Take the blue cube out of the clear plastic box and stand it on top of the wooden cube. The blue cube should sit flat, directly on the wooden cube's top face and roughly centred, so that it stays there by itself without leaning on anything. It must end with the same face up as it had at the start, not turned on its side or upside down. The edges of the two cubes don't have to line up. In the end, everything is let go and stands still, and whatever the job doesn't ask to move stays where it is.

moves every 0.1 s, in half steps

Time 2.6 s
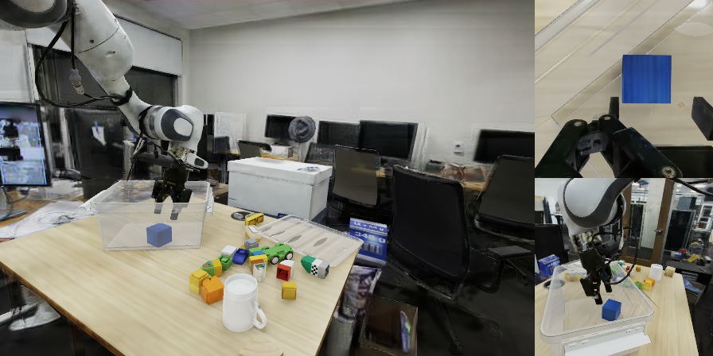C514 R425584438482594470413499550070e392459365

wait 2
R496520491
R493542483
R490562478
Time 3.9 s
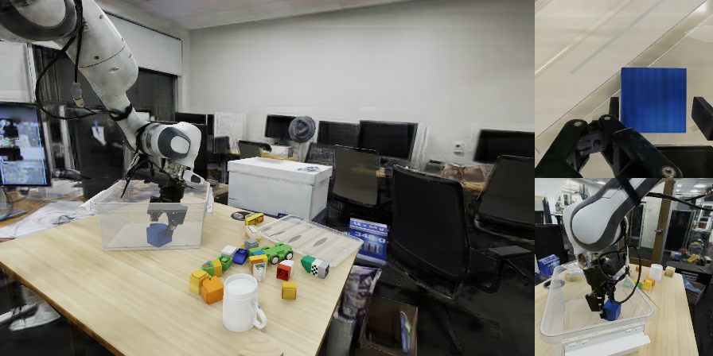C514 R422596435481593469413499550070e393463367

R505504495503500495500
R503502495
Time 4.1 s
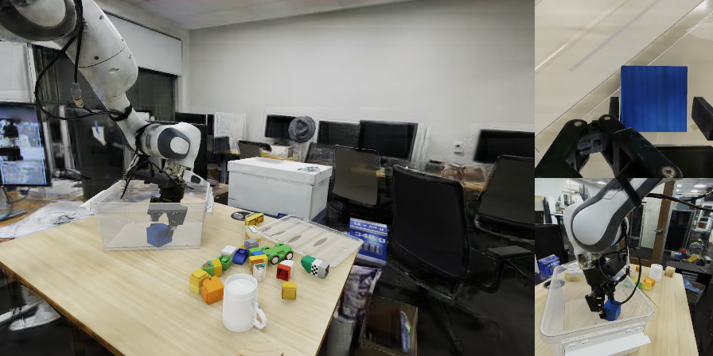C514 R422597435481593470413499550070e393463367

R503500493
R503496493
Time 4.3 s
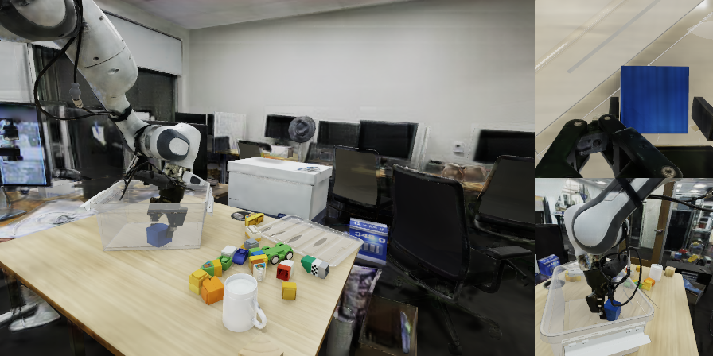C514 R422597435481594470413499550070e393463367

R503494493
R503492495
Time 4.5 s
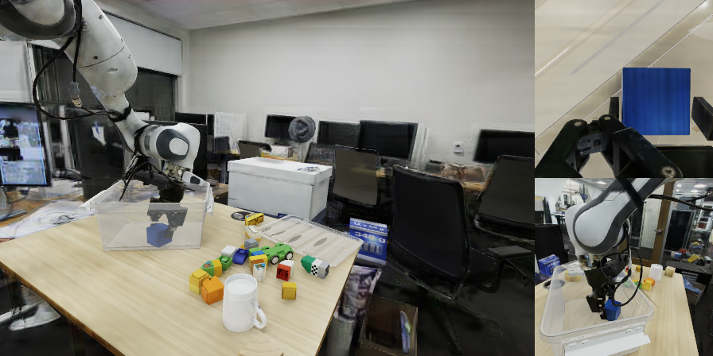C514 R422597434482594471413499550070e393463367

R502494498
R502496498
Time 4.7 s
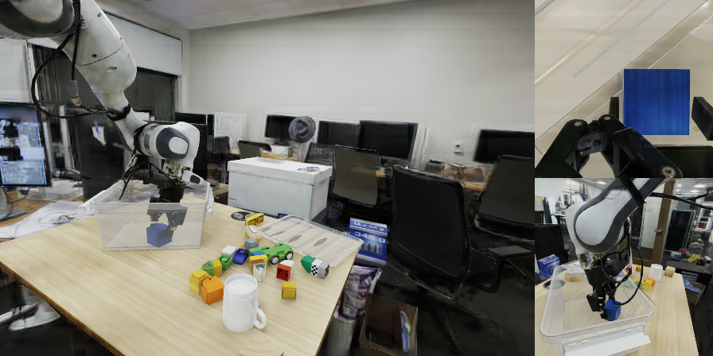C514 R423596434482594471413499550070e393462367

hold
hold
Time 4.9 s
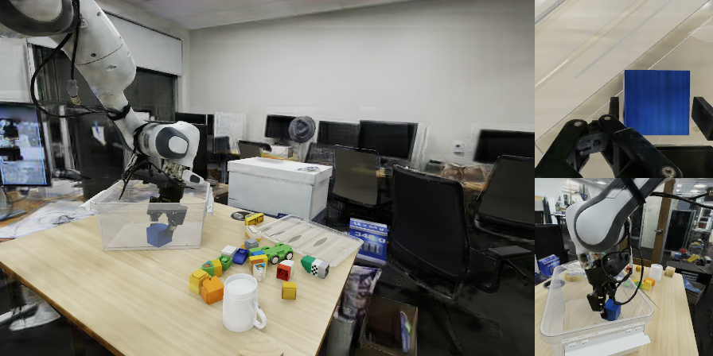C514 R423596434482594471413499550070e393462366

hold
hold
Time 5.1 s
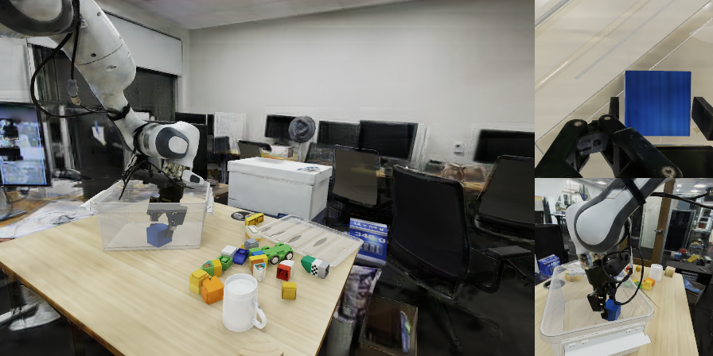C514 R423596434482594470413499549070e393462366

hold
hold
R500502502500500498460
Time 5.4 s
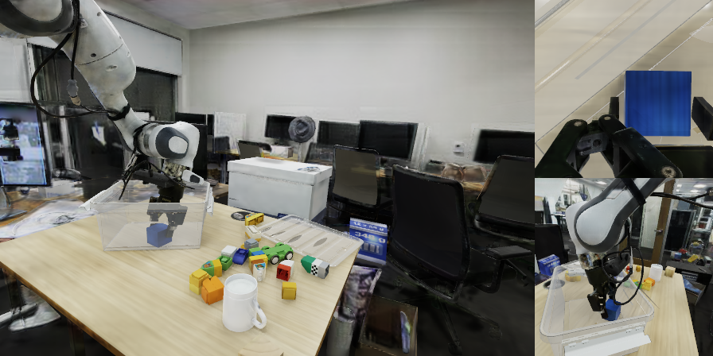C514 R423596434483594470413500549068e393462366

R500500502500500498460
R500502502500500500460
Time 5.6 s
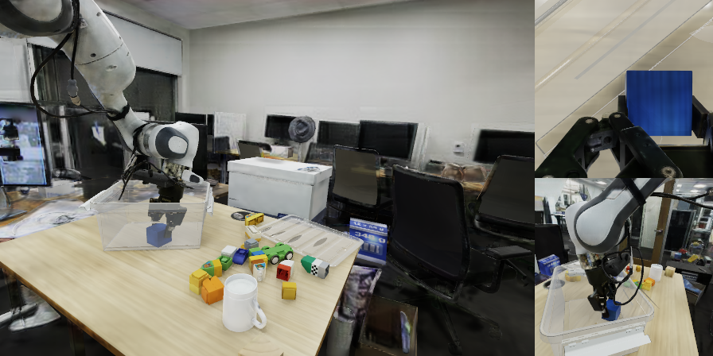C514 R423596434483594470413500549055e393462367

R500502502500500500460
R498484509500500500460
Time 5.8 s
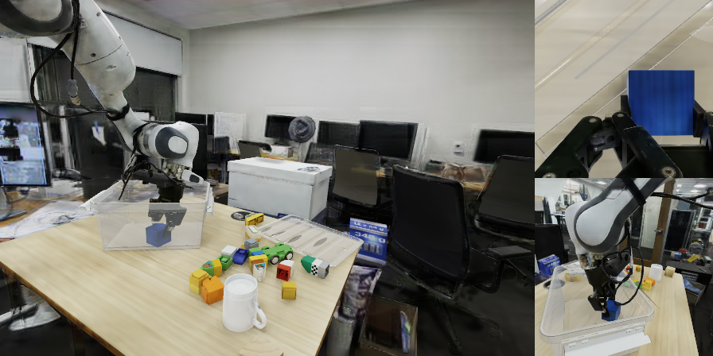C514 R423596434483594470413500549052e393462367

R496464513500500500460
R493426520500500500460
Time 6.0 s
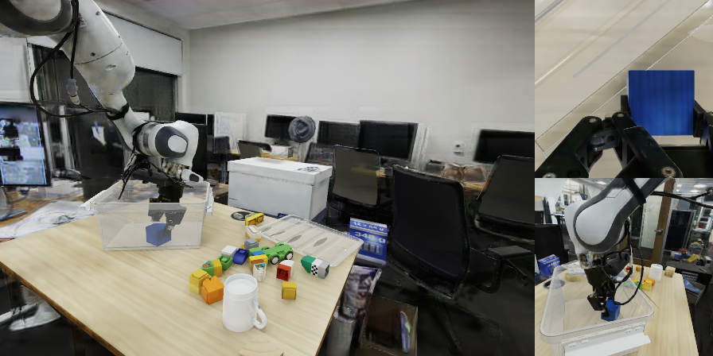C514 R423595435484594471413500549052e392461366

R492392524
R495350517
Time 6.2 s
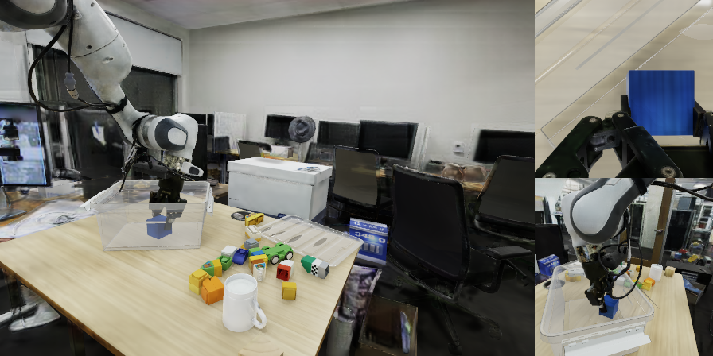C514 R423588436485594471413501549052e391459365

R496322513
R509308492
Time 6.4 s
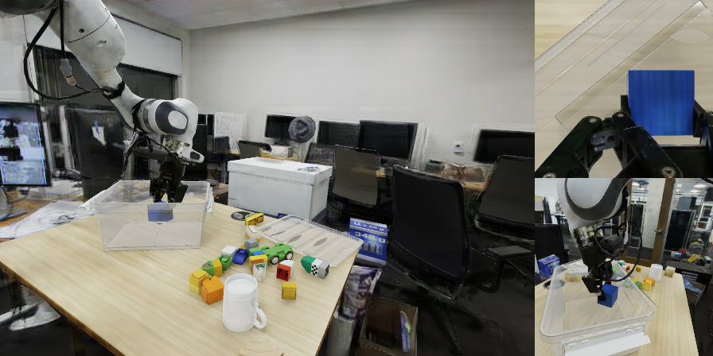C514 R423576438486595471413502549052e388454362

R518306474
R538324442499502506490
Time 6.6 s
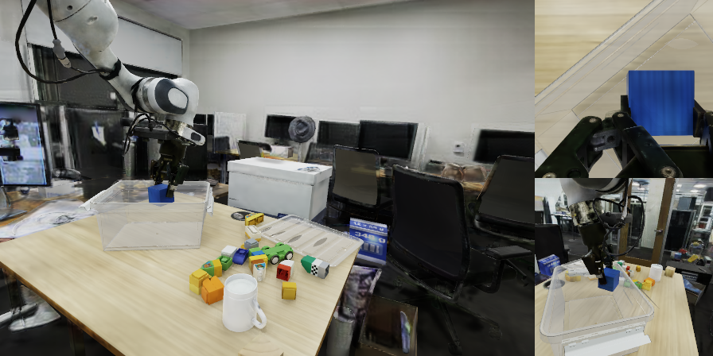C514 R425561436486595470413503550052e386450357

R558342416500502508490
R578376386500504510490
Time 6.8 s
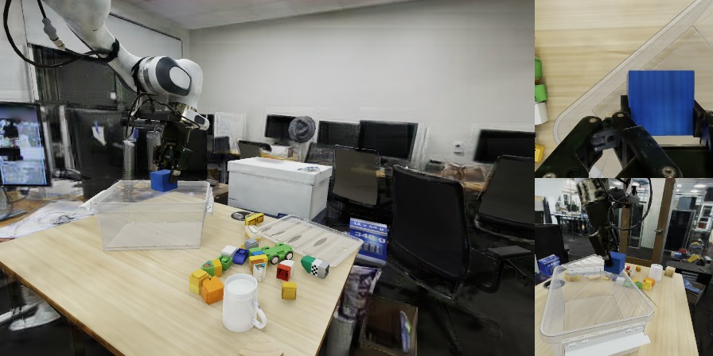C514 R431550431486595470414504551052e385446352

R589406367500506510490
R593442354500510510490
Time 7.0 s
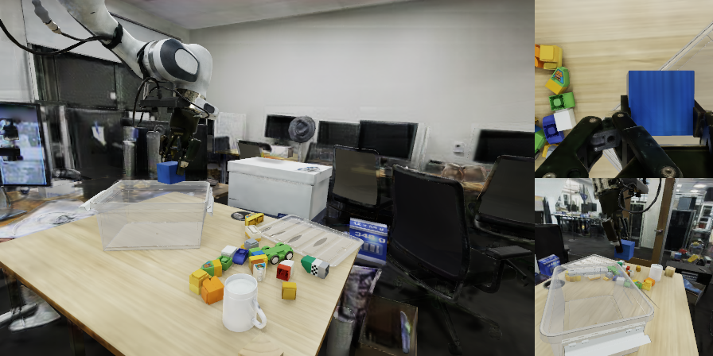C514 R439543421485595471416504554052e385443346

R590466349500514510490
R586490348502516510490
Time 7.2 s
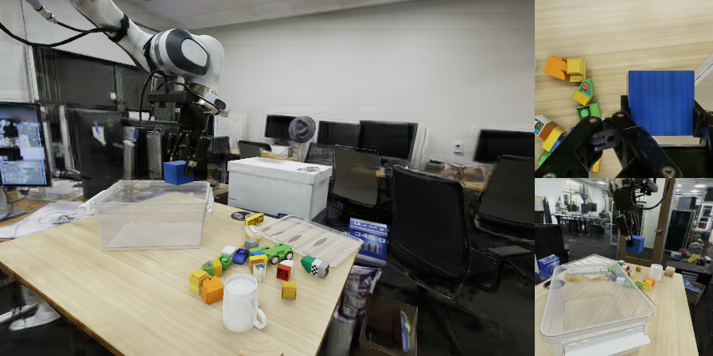C514 R448541410483594471419503558052e385441342

R584504350501516508490
R585518354503516507490
